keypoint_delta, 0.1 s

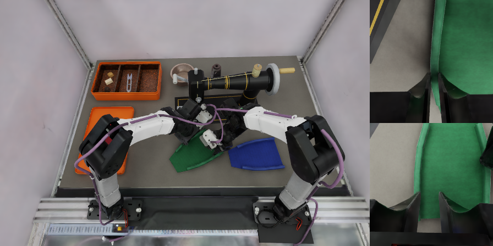R 78 809 325, -65 69 -31, -51 -9 86, 28. L -23 833 384, 28 93 23, 63 0 -78, 11. Camera 858, -3 87 49, 100 4 0

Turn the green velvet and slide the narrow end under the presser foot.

R500500488500484479495492487 L500498500495500508508500491
